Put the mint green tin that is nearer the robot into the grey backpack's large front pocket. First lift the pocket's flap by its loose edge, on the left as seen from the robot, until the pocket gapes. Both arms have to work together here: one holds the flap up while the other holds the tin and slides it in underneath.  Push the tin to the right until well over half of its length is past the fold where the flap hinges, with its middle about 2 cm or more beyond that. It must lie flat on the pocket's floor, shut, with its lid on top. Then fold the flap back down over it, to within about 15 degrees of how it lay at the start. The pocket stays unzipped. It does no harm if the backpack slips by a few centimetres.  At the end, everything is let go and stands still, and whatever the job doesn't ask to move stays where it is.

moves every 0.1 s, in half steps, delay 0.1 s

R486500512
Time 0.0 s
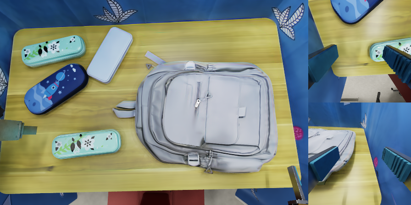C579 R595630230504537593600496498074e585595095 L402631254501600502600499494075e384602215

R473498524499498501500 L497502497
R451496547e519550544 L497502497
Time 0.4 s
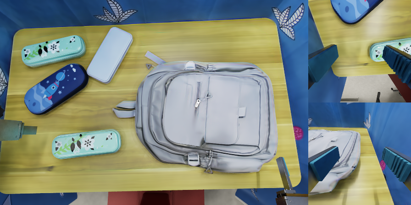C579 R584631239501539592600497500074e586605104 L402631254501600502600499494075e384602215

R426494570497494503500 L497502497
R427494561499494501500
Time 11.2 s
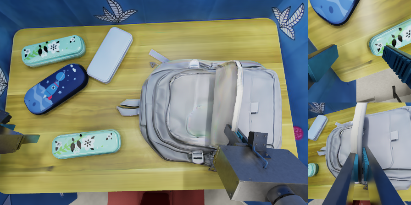C579 R541615254491579560598517493006e578610203 L403634251509600501592492462075e383605211

L505516483504542490500e495518476
L505516483504542490500e495516476
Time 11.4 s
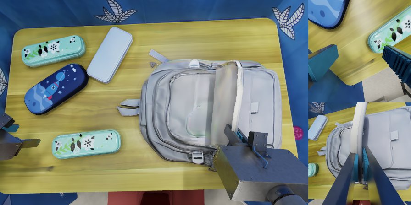C579 R541615254491579560598517493006e578610203 L404636250513599501584490447075e382607209

L505516483507542490500e494516475
L505514483510542490500e495516473
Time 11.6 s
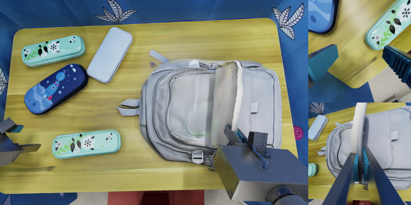C579 R541615254491579560598517493006e578610203 L404637248516599501574488434075e382609207

L505514483510544490500e494516475
L504514484508542491500e495514476
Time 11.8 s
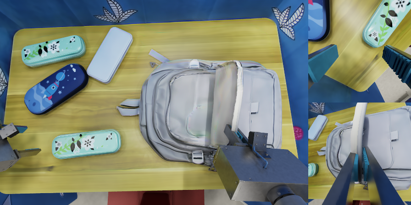C579 R541615254491579560598517493006e578610203 L405639246521598501557489419075e381611203

L501512484510540493500e495512476
L501510484511538491500e495512476
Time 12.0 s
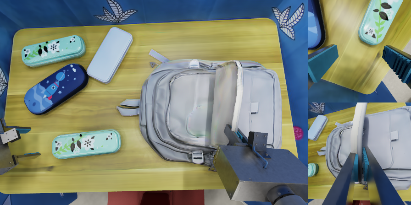C579 R541615254491579560598517493006e578610203 L405640245523597501546490412075e381612201

L503508486510534493500e497512477
L503508486508530494500e497510480
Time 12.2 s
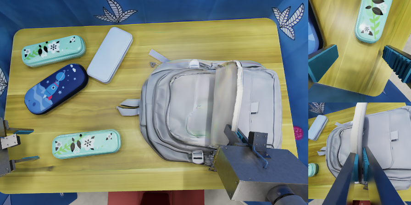C579 R541615254491579560598517493006e578610203 L406641243527596502530494405075e380613198

L501506487510528496500e495508482
L501506490510524496500e497508483
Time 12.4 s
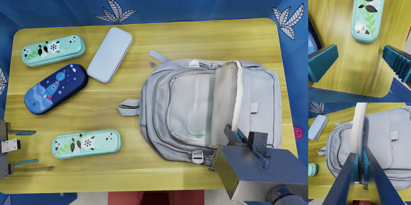C579 R541615254491579560598517493006e578610203 L406642242529596502521496402075e380614197

L501504493507518496500e498506487
L500502494504512499500e497502492
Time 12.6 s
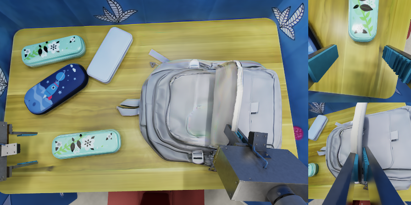C579 R541615254491579560598517493006e578610203 L406642241531595503511500401075e379615195

L499502496503506500500e499502496
Le500500497
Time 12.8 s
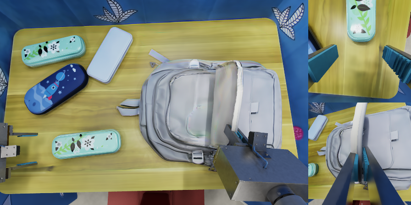C579 R541615254491579560598517493006e578610203 L406643240531595503509501400075e379615194

hold
hold
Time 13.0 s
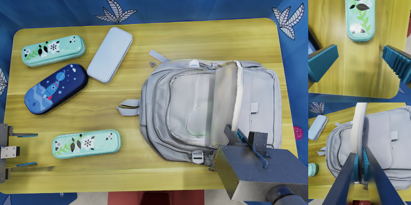C579 R541615254491579560598517493006e578610203 L406643240531595503508501400075e379616193

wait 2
L517532503499498499500
L533564504499494499500
L523560500
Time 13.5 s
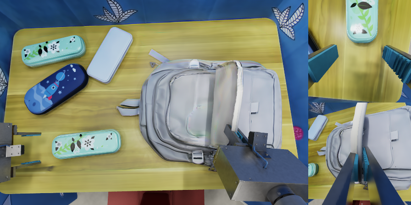C579 R541615254491579560598517493006e578610203 L408647241531595504510501401075e380617191

L507544498
L503540500
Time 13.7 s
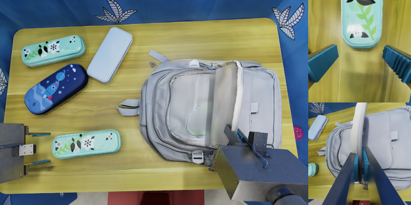C579 R541615254491579560598517493006e578610203 L410654241532595504511501401075e381619187

L504540499
L513524498501500493500
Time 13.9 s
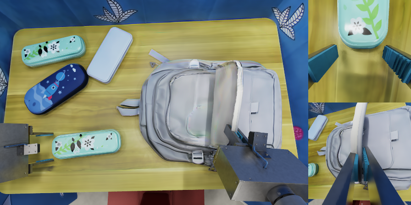C579 R541615254491579560598517493006e578610203 L410657241531595504511501401075e381620185

L521506501501500484500
L523500502501500482500e518508493
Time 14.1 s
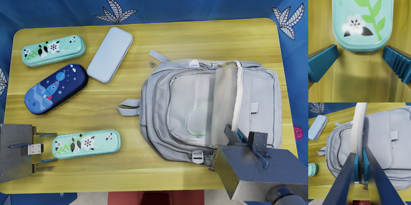C579 R541615254491579560598517493006e578610203 L412659241535594504511501401075e382621183

L523500502501500482500e521508493
L525500502501500482500
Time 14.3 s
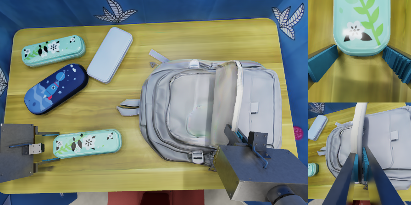C579 R541615254491579560598517493006e578610203 L414659241541591505511501401075e384621183

L525500502503500483500
L516502501501498490500
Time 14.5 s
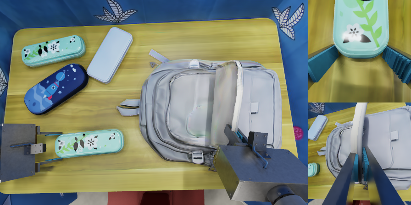C579 R541615254491579560598517493006e578610203 L417659242547588505511501401075e385622182

L508502500
L506500500500500500481
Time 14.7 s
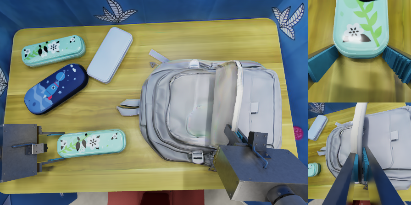C579 R541615254491579560598517493006e578610203 L418660242550586506511501401075e386622181

L500500500500500500481
L500500500500500500483
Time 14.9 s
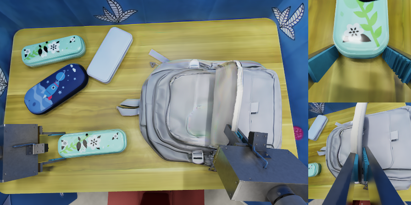C579 R541615254491579560598517493006e578610203 L419660242550586506511500401074e386622181

L500500500500500500483
L500500500500500500483
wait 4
L501488501
L501478501
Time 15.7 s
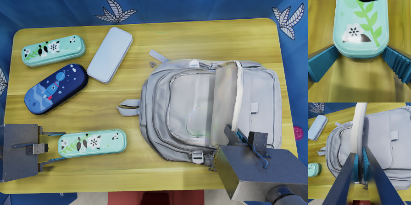C579 R541615254491579560598517493006e578610203 L419660241550586506511500401074e386622181

L504460501
L509442503
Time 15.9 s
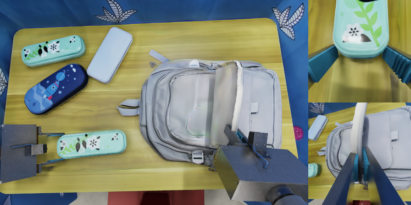C579 R541615254491579560598517493006e578610203 L419657241550587505511500401074e386622183

L516438507
L519440510
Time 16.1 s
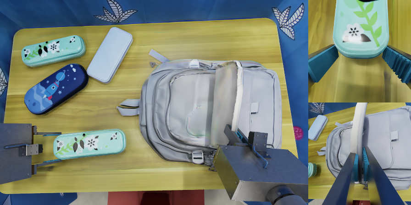C579 R541615254491579560598517493006e578610203 L420650241550587505512499401074e386621186

L538462518
L558482526500504500490e546494536
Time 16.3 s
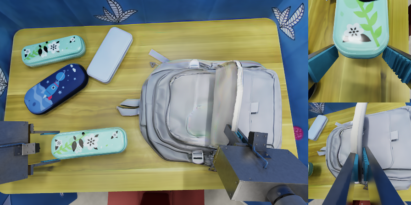C579 R541615254491579560598517493006e578610203 L423645243550587506512500401074e388619191

L575494531e554494536
L584498537
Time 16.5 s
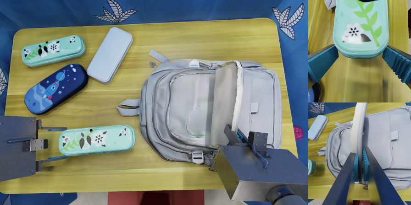C579 R541615254491579560598517493006e578610203 L430643246550587505510499401074e393619195

L585500535501504499490
L584500537
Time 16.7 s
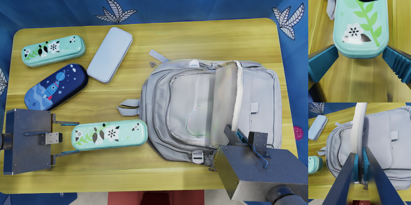C579 R541615254491579560598517493006e578610203 L439643250550586504510499400074e398618198

L583500536501502501490
L585502535501504501490
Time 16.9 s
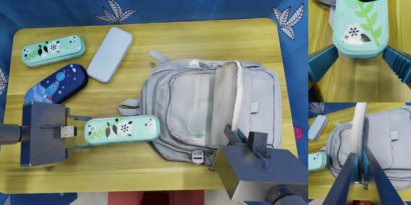C579 R541615254491579560598517493006e578610203 L448644254550586504509500400074e403616201

L581502534
L577500533
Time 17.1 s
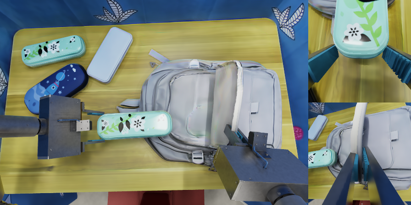C579 R541615254491579560598517493006e578610203 L457644257550587503507500400074e408614204

L563498527501502499490e512480528
L550498520e499480527
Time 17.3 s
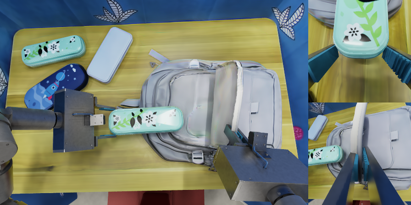C579 R541615254491579560598517493006e578610203 L465644261550586503507500400074e411612207

L531500514
L519500510
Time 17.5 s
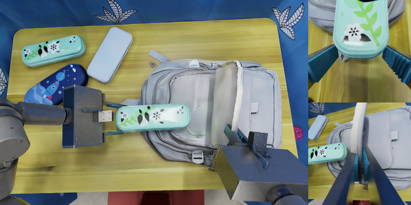C579 R541615254491579560598517493006e578610203 L470644263550586503506500400074e411611209

L510500504
Le490496507
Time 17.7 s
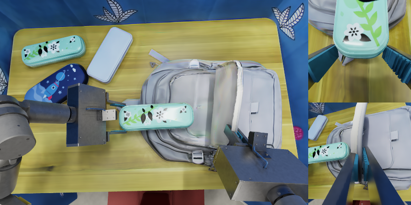C579 R541615254491579560598517493006e578610203 L471644264550586503506500400074e412610210

Le487496507
hold
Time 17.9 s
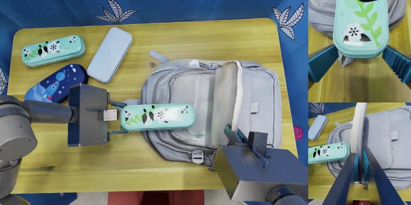C579 R541615254491579560598517493006e578610203 L472644263550586503506500400074e411610210

hold
hold
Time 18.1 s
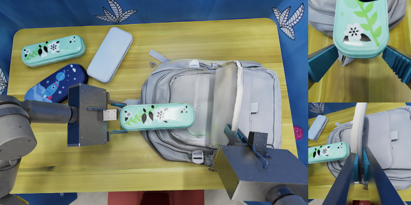C579 R541615254491579560598517493006e578610203 L472644263550586503506500400074e411610211

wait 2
L511502503499502501490
L523506502
L540508505499500504490
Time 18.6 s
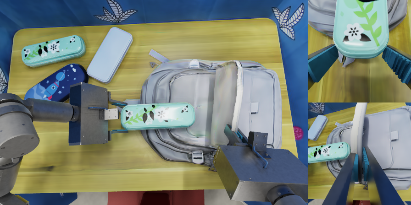C579 R541615254491579560598517493006e578610203 L474645264550587502505500400074e413609212

L552510506500500506490e514478522
L557506505e507480521
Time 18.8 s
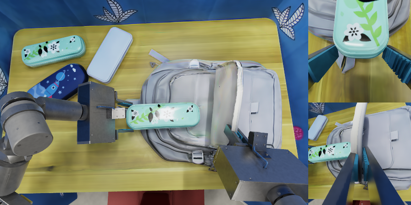C579 R541615254491579560598517493006e578610203 L480646264548588502506500400074e414607213

L554506502
L557504502
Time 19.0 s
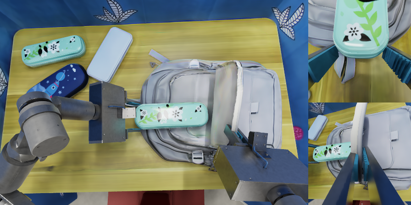C579 R541615254491579560598517493006e578610203 L484647265548588502506500400074e415605215

L558504503
L557504502500500497490e510476521
